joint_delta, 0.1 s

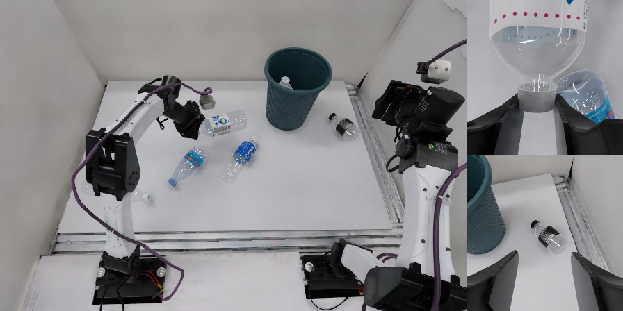R joints -21 64 71 -22 -7 0, 348 -410 353, 94 -22 -26, -23 -97 -2, 50. L joints -15 122 106 -53 30 45, 444 133 105, 18 -55 -82, -91 -41 7, 29. Camera -108 11 854, 52 -2 -86, -2 -100 1

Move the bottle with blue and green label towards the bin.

R500500500500500500501 L460469508510469449471
